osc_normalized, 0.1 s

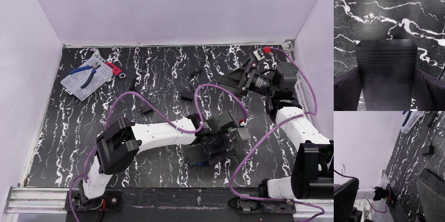R 339 -144 261, 48 87 -7, 33 -26 -91, 86. L 171 -133 63, 10 -45 -89, -97 -25 1, 65. Camera -171 13 959, 50 3 -87, 1 -100 -3

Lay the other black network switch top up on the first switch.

[0.000, 0.000, 0.000, 0.000, 0.000, 0.000, -1.00, 0.017, 0.049, 0.064, -0.106, 0.029, 0.022, 0.44]
